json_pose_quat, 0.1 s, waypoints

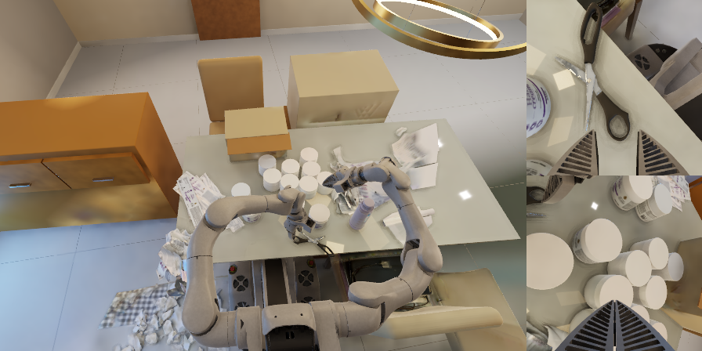R 604 -269 221, 38 45 -81, 67 47 57, 0. L 425 -116 56, -8 -9 -99, -76 65 0, 50. Camera -80 48 1338, 56 -2 -83, -7 -100 -2
{"right": {"position": [0.604, -0.269, 0.221], "rotation": [0.073, 0.420, 0.854, 0.300], "gripper": 0.000}, "left": {"position": [0.425, -0.116, 0.056], "rotation": [0.053, 0.415, -0.908, 0.024], "gripper": 0.050}}

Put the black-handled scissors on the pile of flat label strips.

{"right": {"position": [0.605, -0.269, 0.222], "rotation": [0.069, 0.415, 0.857, 0.296]}, "left": {"position": [0.422, -0.116, 0.021], "rotation": [0.054, 0.416, -0.908, 0.024], "gripper": 0.049}}
